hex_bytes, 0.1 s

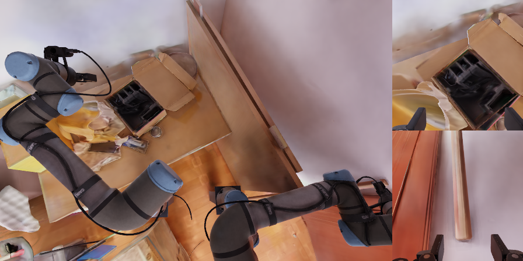R 735 732 -10, 55 77 33, -45 -6 89, 56. L -467 700 452, -2 89 46, 100 1 4, 87. Camera 1995, 2 95 31, 100 -2 0

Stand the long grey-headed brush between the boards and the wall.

7F68018137FB7F17E75EE800800800800800800018
